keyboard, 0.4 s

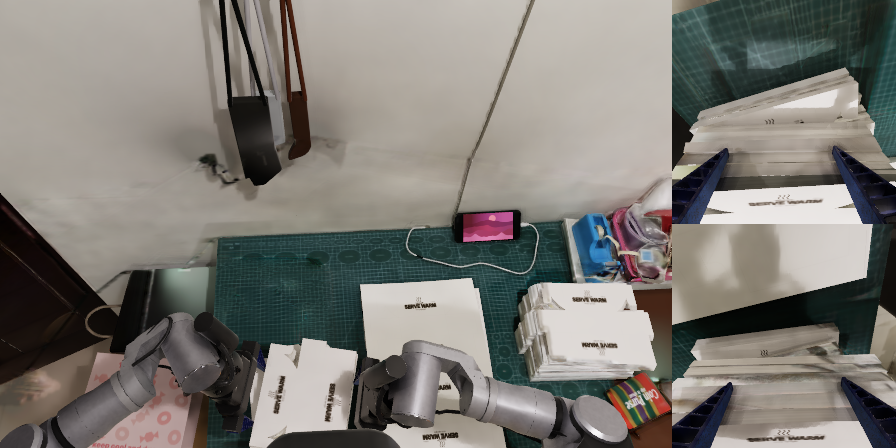R 44 1126 221, -25 97 4, -13 0 -99, 103. L -150 1128 249, 25 97 -3, 15 -1 99, 103. Camera 1236, 1 87 50, 100 -1 0

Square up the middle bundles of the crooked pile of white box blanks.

R> d2 f21 L> a3 f22
